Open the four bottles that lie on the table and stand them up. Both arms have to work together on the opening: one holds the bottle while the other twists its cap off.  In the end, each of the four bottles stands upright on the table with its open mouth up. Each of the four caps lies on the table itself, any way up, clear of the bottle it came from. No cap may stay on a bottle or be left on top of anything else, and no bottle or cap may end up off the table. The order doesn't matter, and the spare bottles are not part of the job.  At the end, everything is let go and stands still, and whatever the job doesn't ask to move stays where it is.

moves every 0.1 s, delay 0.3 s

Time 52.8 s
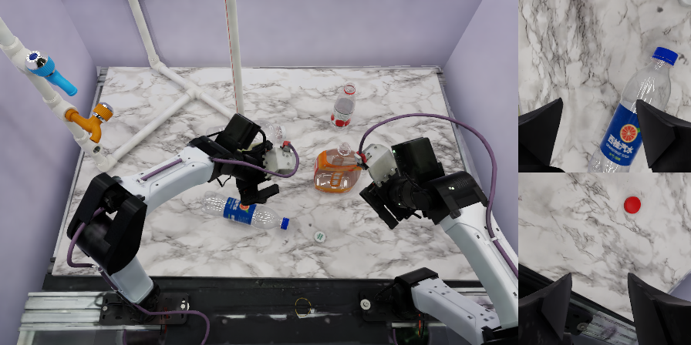C561 R579698340489587549583480553060 L504714359553584511506509401080

R529489519518539517500 L462506476496521539500
R523492516515529512500 L475501483496515527500
R512494515511516507500 L482497489497509516500
R506495515509509505500 L486495492498505510500
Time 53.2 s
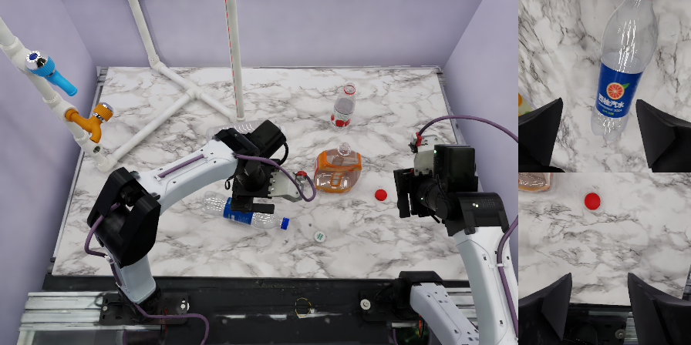C561 R591695342505577563600493501060 L495718353514599503479506402080

R502495515508505503500 L488495493498503507500
R502495514507503502500 L490495493498503506500
R502495513506503501500 L491495493498502505500
R502495513506502501500 L492495493498502505500
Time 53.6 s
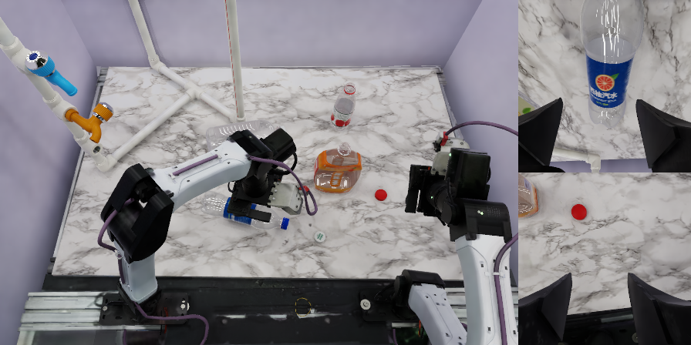C561 R594695342509575565599498489060 L493718352505600502474504404080

R502495512506502501500 L493496494498502504500
R502496509505502500500 L495497495499501503500
R501496506503501500500 L496498497
R501498504 L498499499
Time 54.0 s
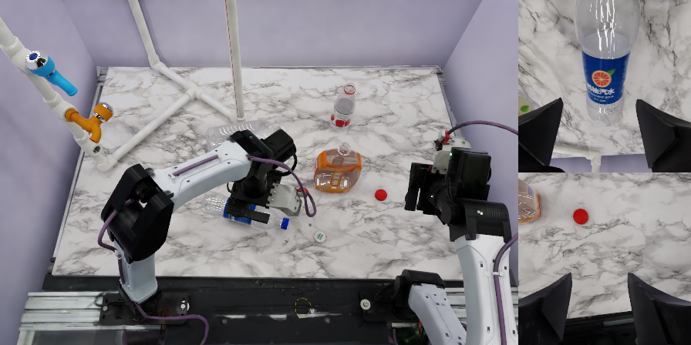C561 R594695344509573568599499488060 L492718351502600501472502404080

hold
hold
hold
hold
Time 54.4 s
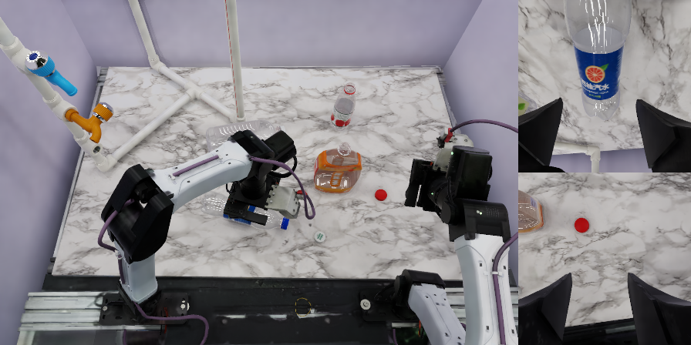C561 R594694346509571570599500487060 L491717350500600500471500404080

L504506504501500497500
L507514506503499496500
L508527507503499496500
L506540505502499497500
L502546502
L501548500499499500500
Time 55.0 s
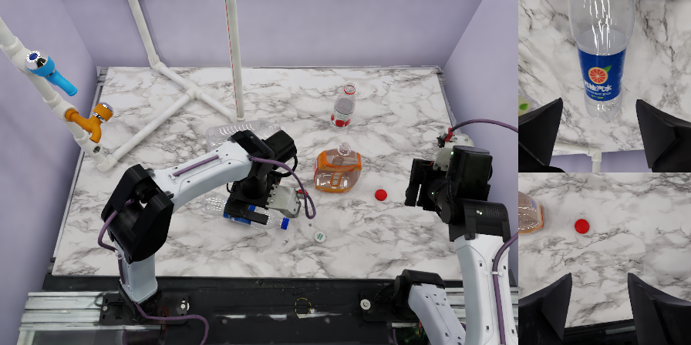C561 R594694346509571570599500487060 L492718351502600502471502404080

L499540499
L499530499499499501500
L498520498
L498513498
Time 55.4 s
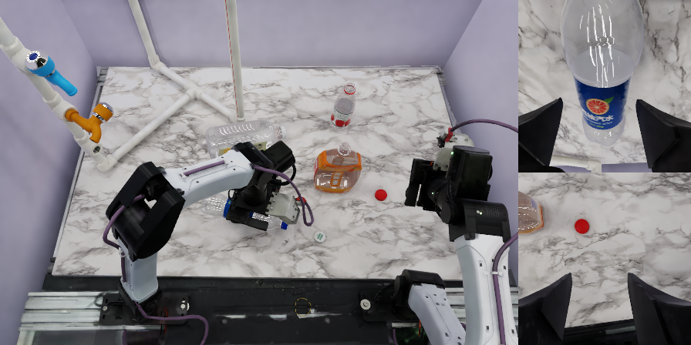C561 R594694346509571570599500487060 L492729351502600502471502404080

L497511497
L496510497
L496510497498499501460
L496510497498499501460
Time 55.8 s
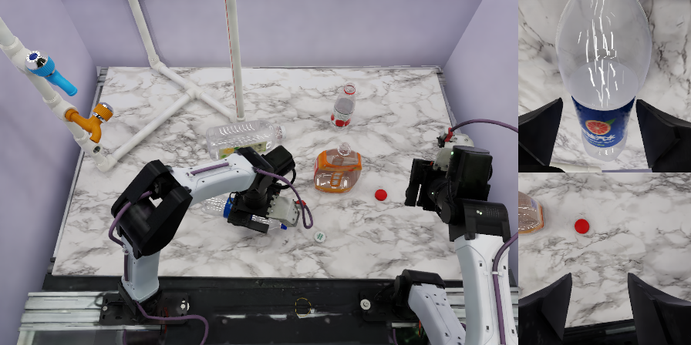C561 R594694346509571570599500487060 L492733351502600502471502404080

L496509497498499501460
L496508497498499501460
R497499500501500502500 L496507496498499501460
R495499500501500503500 L495507495498499502460
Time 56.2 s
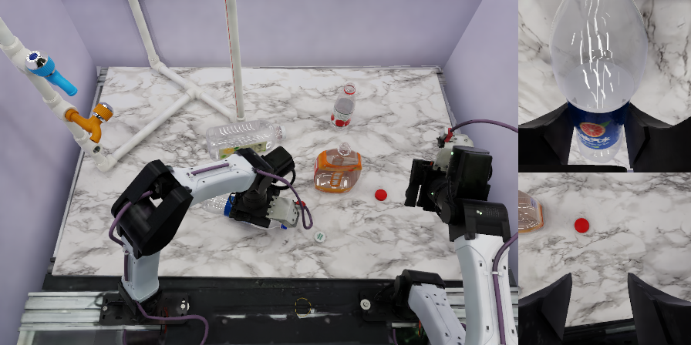C561 R594694346509571570599500487060 L492733351502600502471502404049

R479496499502499514500 L494501493497500502490
R464493498503498525500 L493496493496499503490
R439484496503497542500 L500483498499500498490
R420475494503496555500 L508470502502500493490
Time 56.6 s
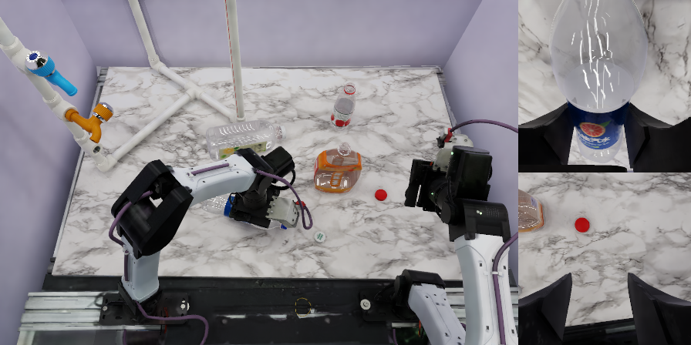C561 R594694346508571570599501487060 L492733351502600502471502404049

R410472494499494563500 L527457513510501479490
R407472493495492565500 L545445525518503466490
R409481496489489563500 L559437534527505454490
R412492497483487560500 L564438537531507448490
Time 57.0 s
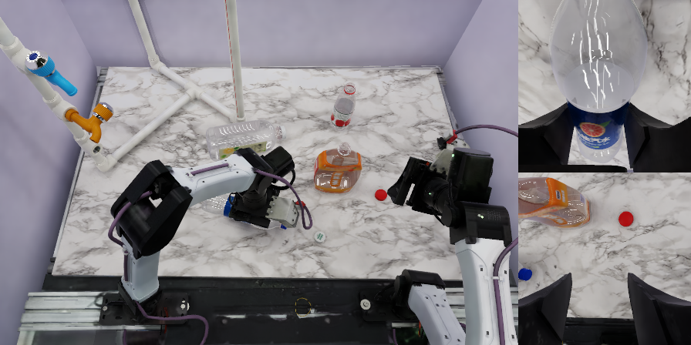C561 R577690345478566571590541490060 L492732351503600502471503404049

R420505501482488548500 L556451532529508453490
R428512505483489537500 L551459531528508457490
R447514505489492522500 L537470524521506468490
R463515505493495511500 L525476516515504477490
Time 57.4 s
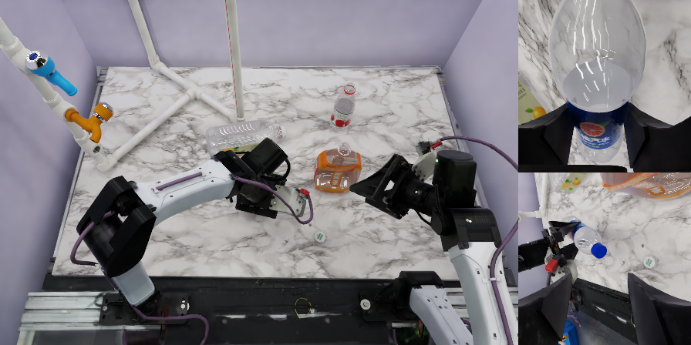C561 R555688343442553562562578490060 L503720356536591521474531409049

R480507505499498506500 L519473514511503483490
R489502503502499503500 L515471512509502487490
R496502503 L513471512508502489490
R497504501 L511473510507502490490
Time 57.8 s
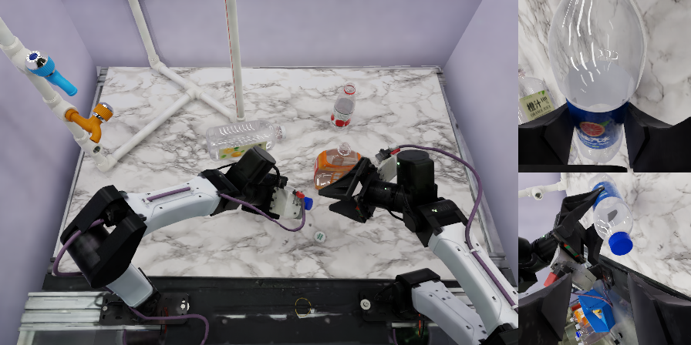C561 R538694343425548546545587482060 L509721358556577531480549415049

R498506500 L510475509506502491490
R498506500 L509476508506501492490
R498506499 L508478507505501493490
R498504499 L506484505504501495490
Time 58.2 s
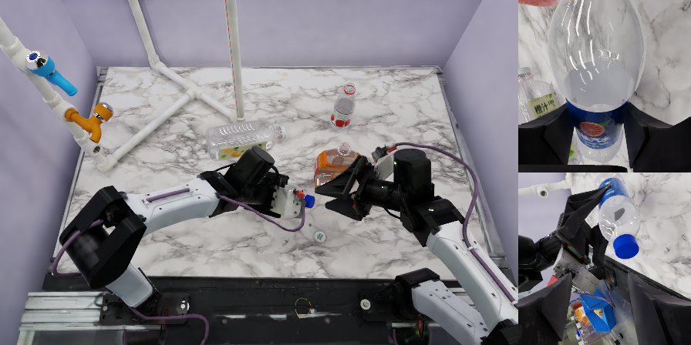C561 R538693344425546547544588484060 L511719360559574532481551416049

L504492503502501497490
L502497502
hold
hold
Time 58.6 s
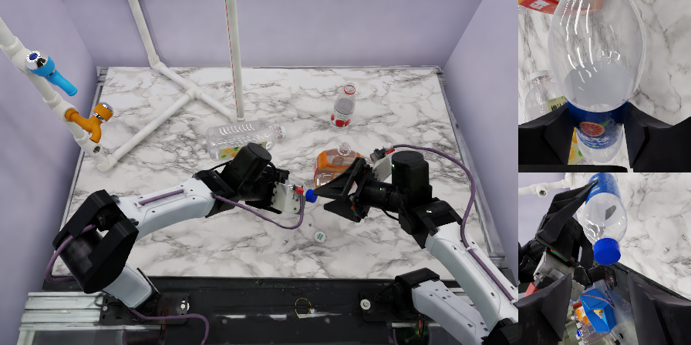C561 R537695343424546546544588483060 L512714361563569535483556419049

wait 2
R497501505502502502500
R493502511504504503500
R489506513504504503500
R486507514504504503500
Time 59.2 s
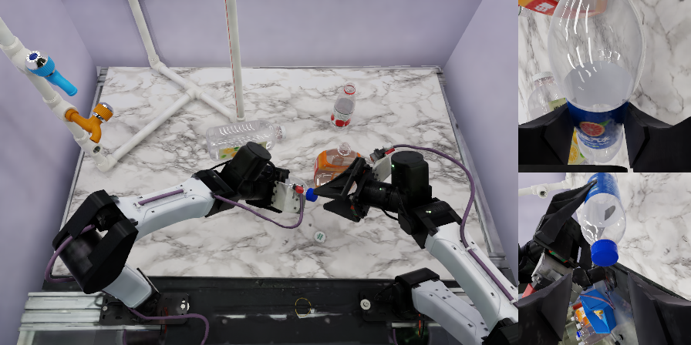C561 R537695344425546547544588484060 L513714361564568535483556419049

R487506511502502502500
R489506508501501501500
R494501506
R497499505
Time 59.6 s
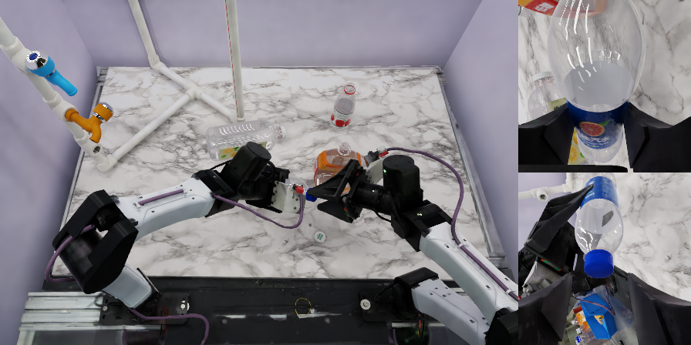C561 R534699345425545548542589483060 L513714361564568535483556419049

R499498504
R500498503
R500499502
hold
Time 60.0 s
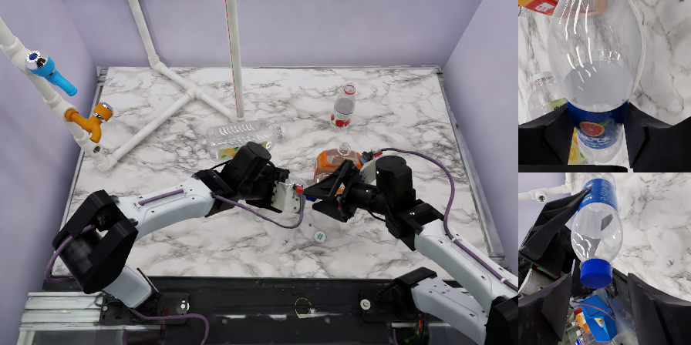C561 R532700346425544549542589483060 L513714361564568535483557419049

L499502500
L499502500
L499502500
hold
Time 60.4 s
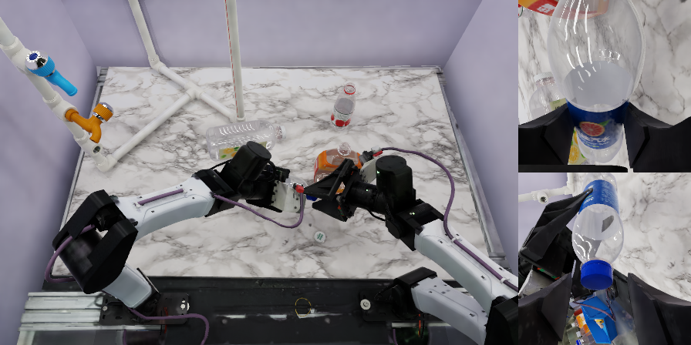C561 R532700346425544549541590484060 L513713361564568535484557419049

L499502500
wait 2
R501501500502498498460 L499502499
R502503500505497496460
R503504501521488484460
R504504501536480473472
R505503503551472463472
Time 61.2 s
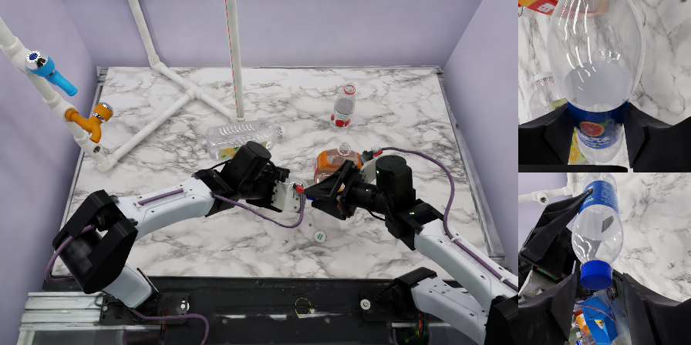C561 R532700347425544549542590484039 L513714361564568535483557419049

R507501505560467456472
R507498505564465454490
R508495506566464453490
R508493506568464453490 L502499499
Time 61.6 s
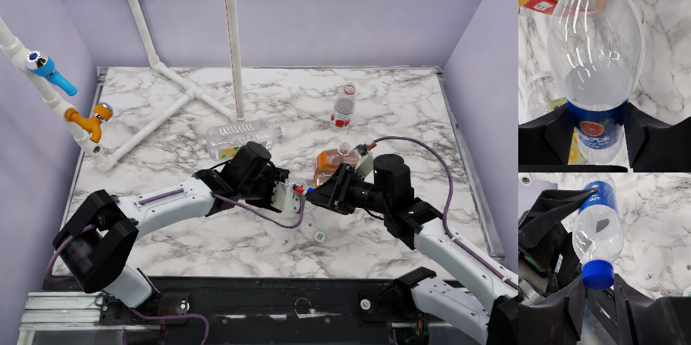C561 R532701347425544550558580517029 L512714361564569535483556419049

R507491506568463452490 L502499499
R506489505567464454490 L502499499
R504488504565464455490 L502499499
R503489502558468461490 L502499500
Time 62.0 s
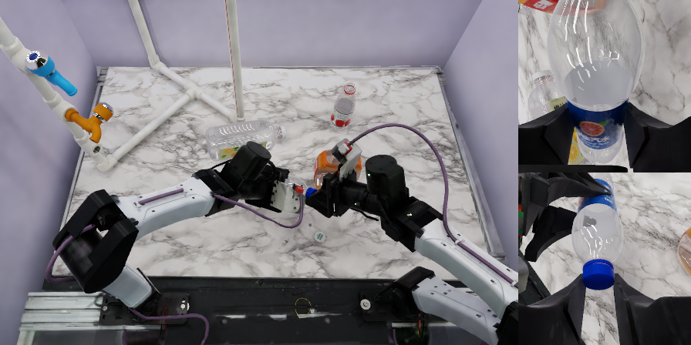C561 R532701347425544550564526572029 L512714362563569535483556419049

R501490499551470467490
R501494496536477477490
R501495493524483485490
R504495490512490492490
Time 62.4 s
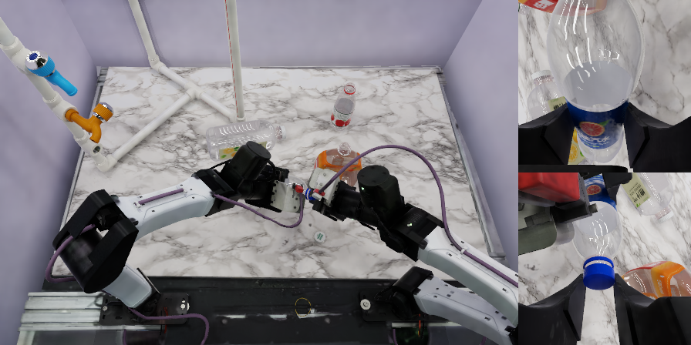C561 R533700347427545551533458585029 L512714362564569535483556419049

R507496487504493495490
R510492487502496498490
R512490488501497500490
R509492491
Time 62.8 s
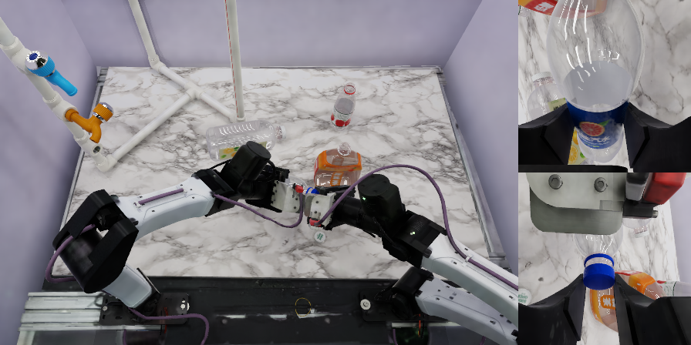C561 R534699346426544551513434574029 L513714361564568534483556419049

R505496493
R503500496498498499490
R502500497
R502500497
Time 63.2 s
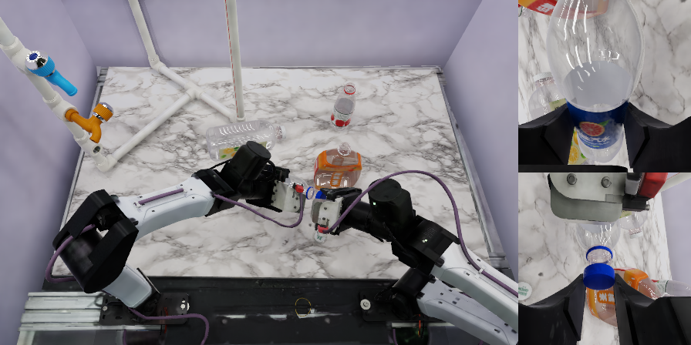C561 R536696343424541551513433573029 L513714362564568535484557419049

R501499498
R501498498
R500496499
R499495500
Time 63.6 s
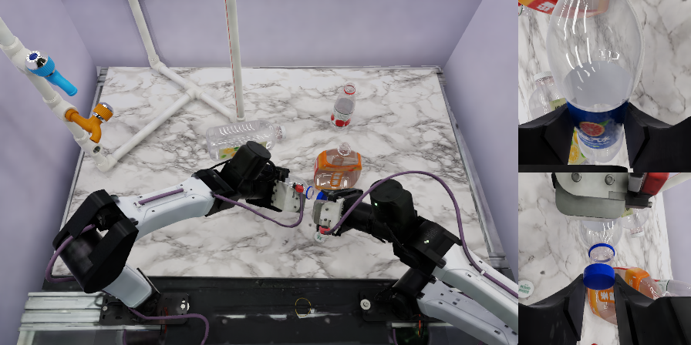C561 R537697343425542550512433574029 L513714362564568535484557419049

R499494501
R499494501
R499495501
R500497501
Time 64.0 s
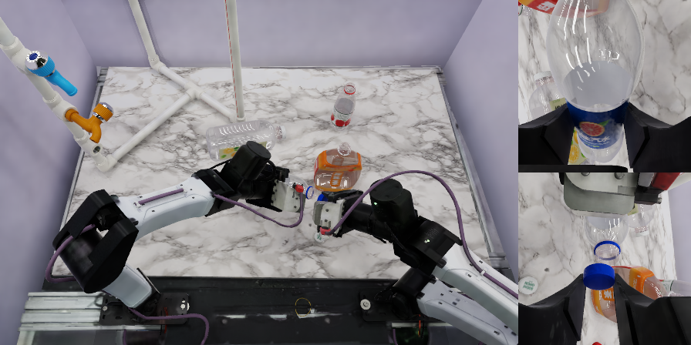C561 R537697342424544549510435575029 L513714362564568535484557419049

hold
hold
hold
hold
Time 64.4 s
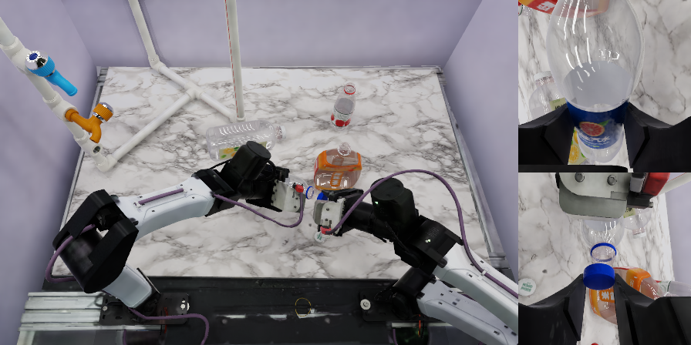C561 R537696343424543549510434574029 L513714362564568535484557419049

R506506496497500496490 L490494507499490494490
R513511491494501493490 L480487515498480487490
R524519485488503485490 L456478527499466476490
R533526480482504478490 L435468537500454467490
R539532479477506471490 L422461543504449460490
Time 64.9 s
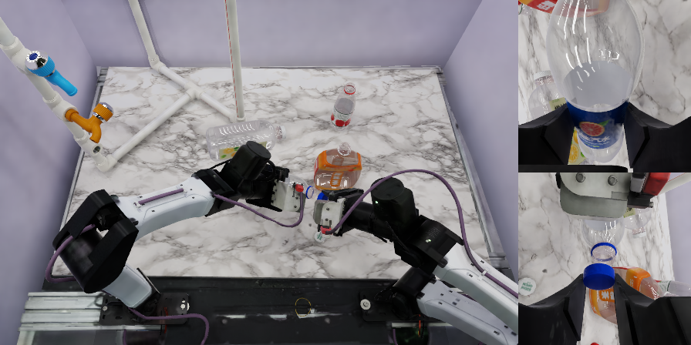C561 R537696342425544549510435575029 L512714362564568536486556418049

R543539479473507465490 L420457545507449456490
R543550480470507460490 L421459544511452454490
R544553480470506457490 L420462544514455453490
R543554481473504458490 L419463542518458453490
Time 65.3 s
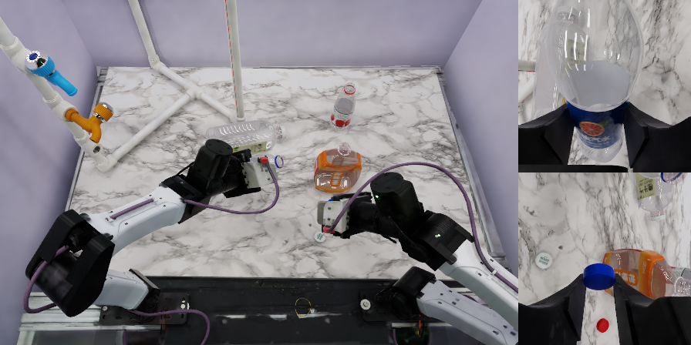C561 R543698338434561543502444583029 L491709371558553562535552422049

R540551482475502459490 L418463540522461453490
R534551484479500464490 L423467535524466458490
R527550487482498469490 L428474531524470462490
R519547490489497478490 L441479524523476470490
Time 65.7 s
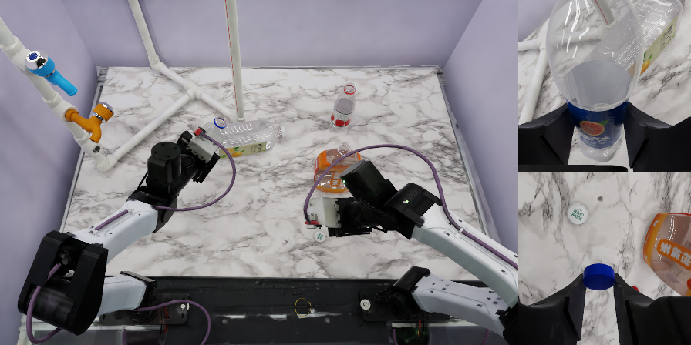C561 R554715335470593519491477597029 L460703385532525591587530461049

R514545492494497486490 L449480519522481476490
R512538491497497491490 L465489512519487484490
R513533489497498493490 L476498506515491489490
R512523489497498494490 L488509501510495494490
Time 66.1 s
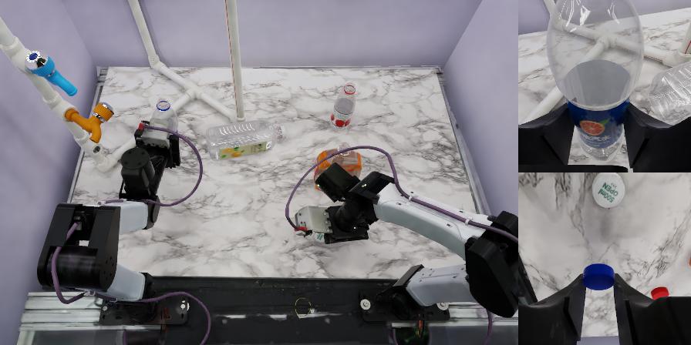C561 R558728333491600504487495599029 L441705394510508599599508490049

R512516489497498494490 L494514498507497497490
R512512488497498494490 L495509497505498498490
R513510488497498494490 L495505497504498499490
R514509487497498493490 L496505495
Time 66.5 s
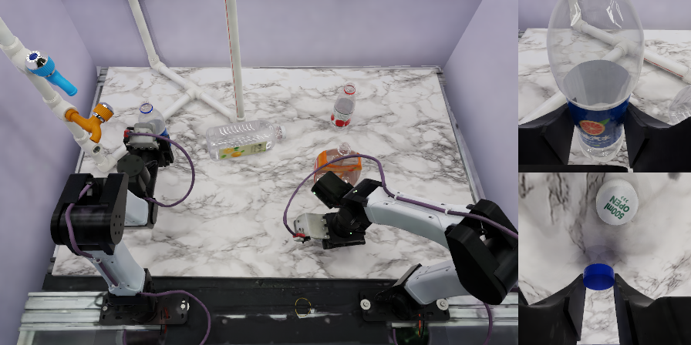C561 R559735333494600503487496599029 L435710397502502600600499498049

R515509486497498493490 L496505495
R515509486496498493490 L495505494
R513507488497498494490 L495505494
R508504493498499496490 L496505495
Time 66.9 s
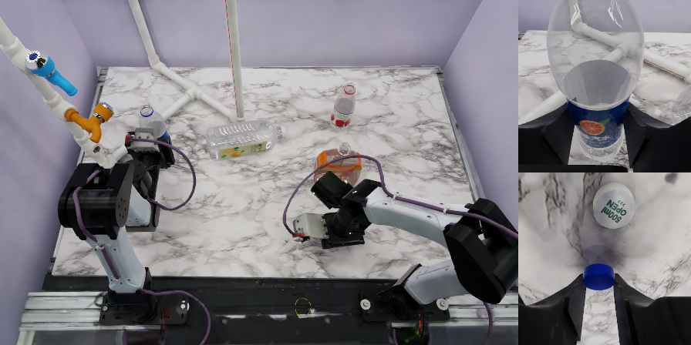C561 R559736333494600503486496599029 L435712397501497600600499499049

R505501495499499497490 L496505495
R503500497 L496505496
R502500498 L496505497
R502500498 L497505498
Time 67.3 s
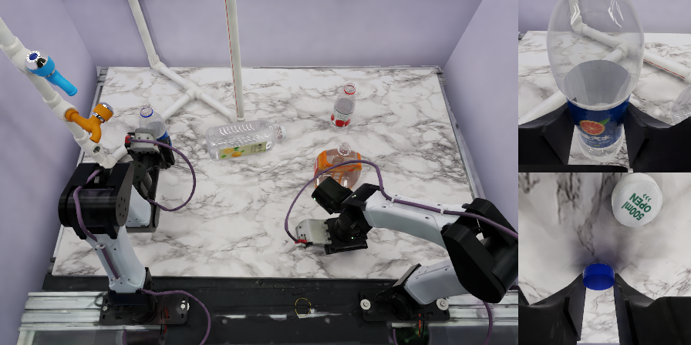C561 R561738331498600502485498599029 L435712397501497600600498499049

R501500498 L498505499
L499505499
L499504499
L499504499
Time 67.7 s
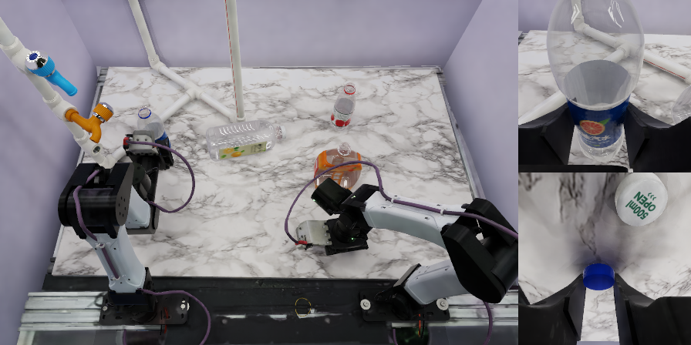C561 R562738330499600501484498599029 L434711396500496600600497500049

L499504499
L500504499
L500504499
L500504499
L500504499
L500504499
L500504499
L500503499
L500503499
R501500499499500500532 L500504499498500500534
R502500498499500500532 L500505499497500500534
R504495496498500499530 L500504491496500500538
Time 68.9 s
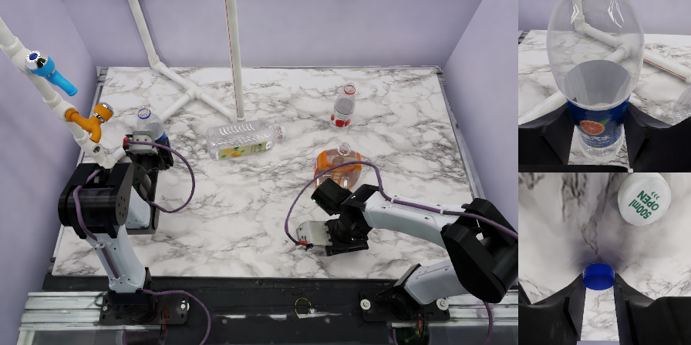C561 R562738330499600501484499599029 L434712396500496600600497500049

R505489494497500498500 L502489488501501500510
R506475494497500498500 L502473474504501500505
R504461496498500499500 L502460463506501500500
R498449502 L503458460505501502500
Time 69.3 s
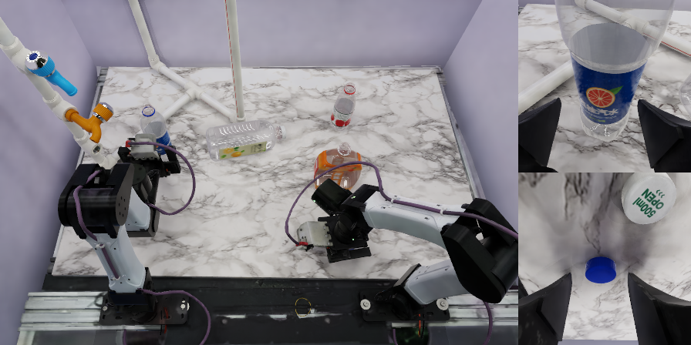C561 R563738329500600500484500599060 L433720392498510600600497502086

R495445506502500503500 L504465462502501504500
R495454505502500503500 L517476478493505510500
R496464503502500503500 L530488488483509516500
R497477503 L550488499475518522500
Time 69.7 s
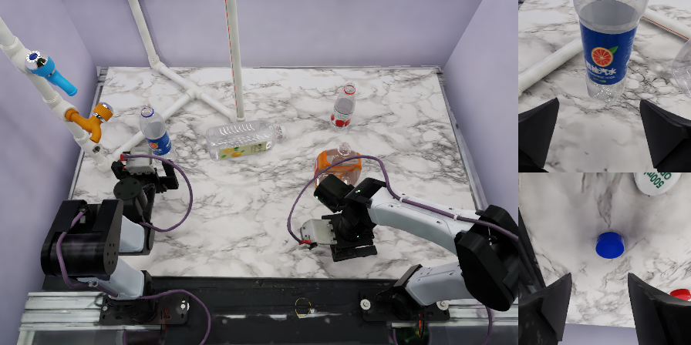C561 R564729328502600498484503599060 L433715379497513599600498503088

R496485504502500503500 L560481507472524526500
R495489505503500503500 L566477511469532529500
R494490506503500503500 L569477510467539529500
R494490506503500504500 L562484512465546528500
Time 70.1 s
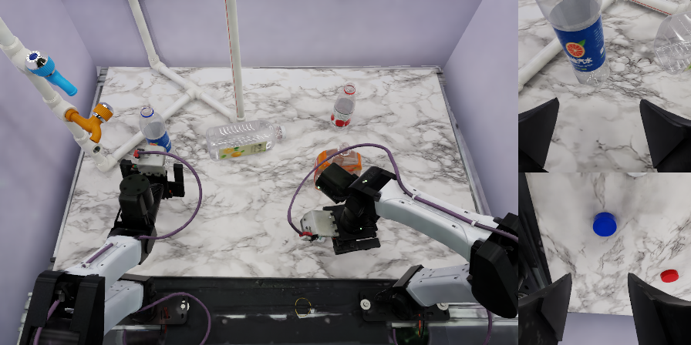C561 R563721329502600498484502599060 L442711373504529596599511492088

R494490506503500504500 L557489512465551524500
R493490506503500504500 L545496514466556517500
R494491506503500504500 L537501515467559512500
R496494504502500502500 L521507522470556504500
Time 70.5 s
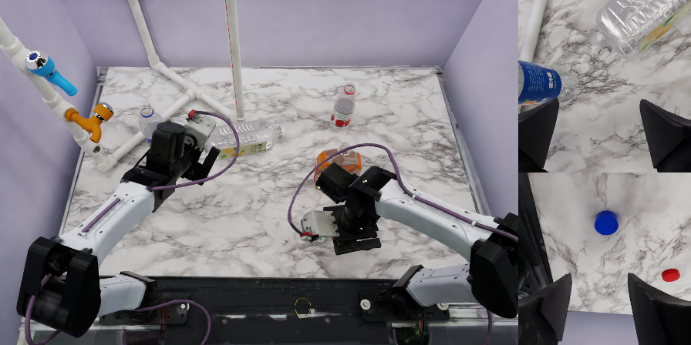C561 R563720328502600498484502599060 L460706380520564574584528453088

R499498501 L508510529473551499500
L501508534483537495500
L501504535492525493500
L507494521499516492500
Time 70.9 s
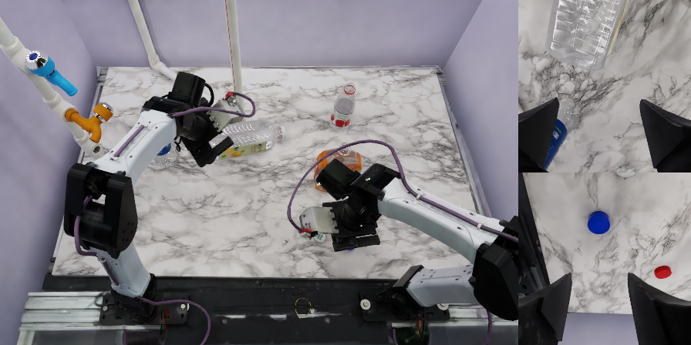C561 R562718330499600501484499599060 L467711389533589531547513413088

L513484514504510491500
L517480510506507491500
L517481512507505491500
L517481514508504491500
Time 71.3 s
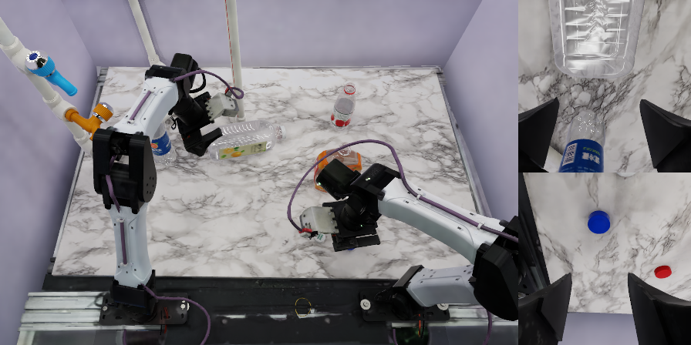C561 R562718330499600501484499599060 L463718397535593508528497404088

L517480516509504491500
L516483515508503492500
L512487511506502494500
L508492508504501496500
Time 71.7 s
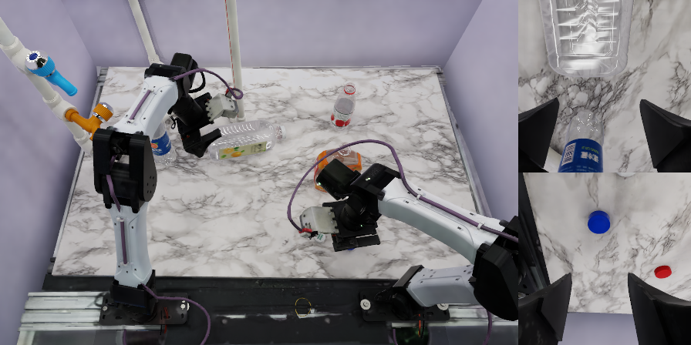C561 R562718330499600501484499599060 L464716397538592506525496403088

L504495505503500498500
L502497503
L500498502
L499499500
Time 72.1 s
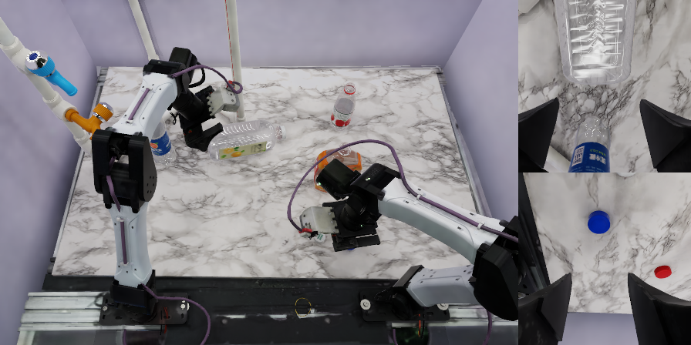C561 R562718330499600501484499599060 L466713399543590509523498403088

hold
hold
L499499498
L499499498
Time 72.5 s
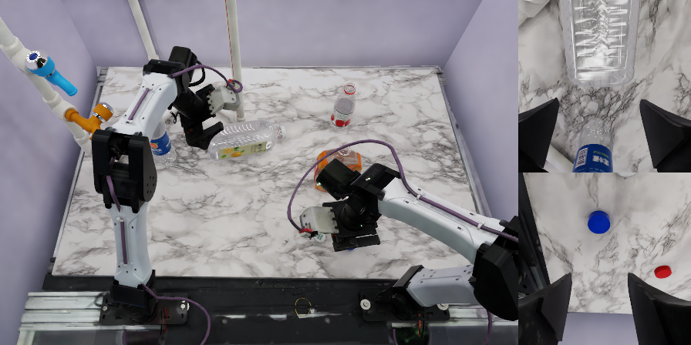C561 R562718330499600501484499599060 L466713400543590510523500403088

L499499498
L499499498
L499500498
L499500498
L498501498
L498502498
L499503498
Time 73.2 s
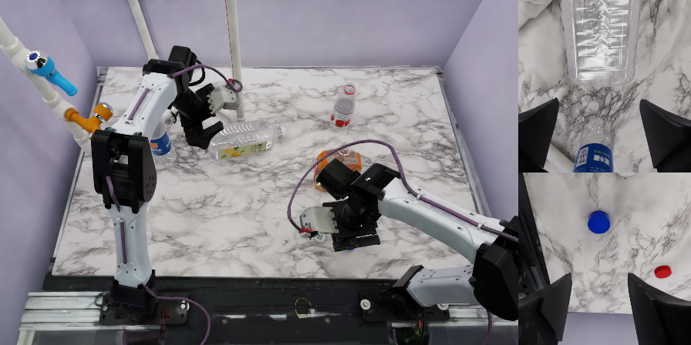C561 R562718330499600501484499599060 L466713400543589511523501403088

L499503498
L499503499
L499502499
hold
hold
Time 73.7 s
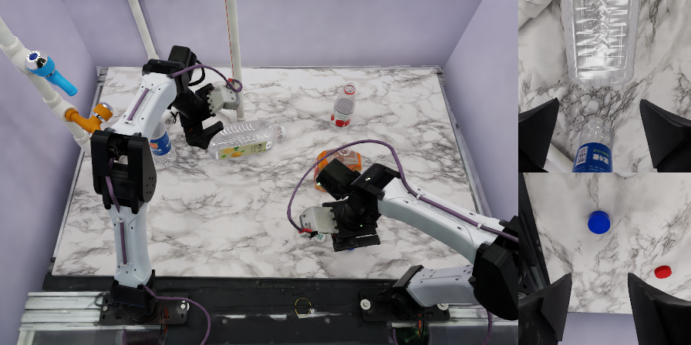C561 R562718330499600501484499599060 L466713399543589511523500403088

L504508505501499500500
L509514510503498499500
L516527512503498499500
L523537514503499499500
L525542513
L524546511501500499500
L517544508499500500500
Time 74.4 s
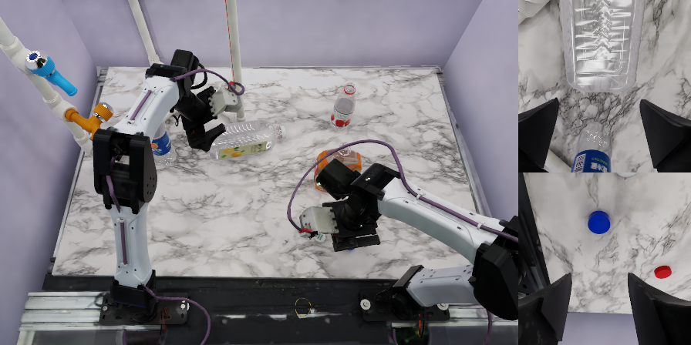C561 R562718330499600501484499599060 L468716400543590512525501403088

L511538506498500500500
L506526505
L504518503499501500500
L503515502
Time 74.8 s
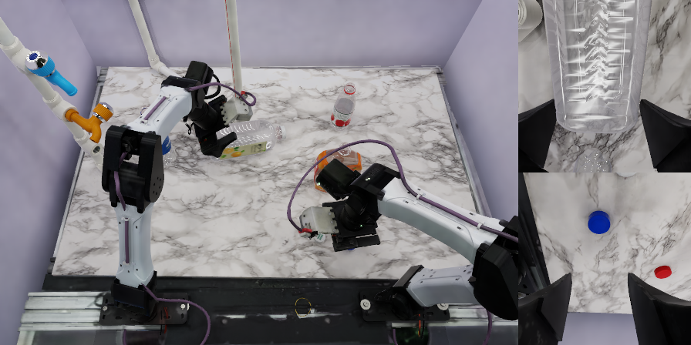C561 R562718330499600501484499599060 L474726401543589512525501403088

L503514502
L503514501498501501460
L503514501498501501460
L503514501498501501460
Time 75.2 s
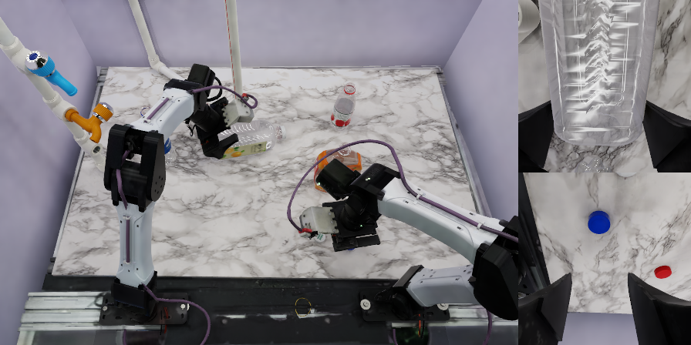C561 R562718330499600501484499599060 L475727401543589513525502403088

L503514501498501501460
L502513500498501501460
L501510498
L499502495497502502490
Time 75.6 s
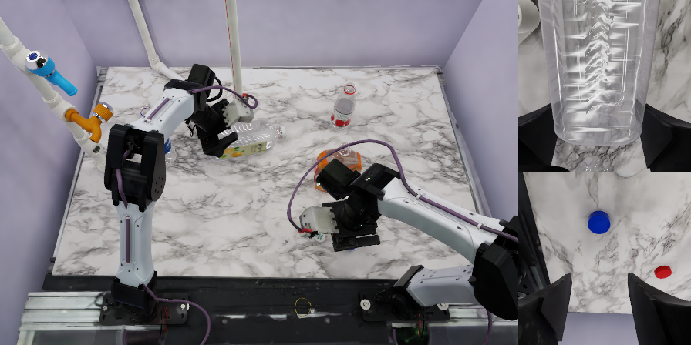C561 R562718330499600501484499599060 L475728402544589512525501403077

L498495492496503502490
L496482483497511503490
L493468474499519503490
L488466454501532503490
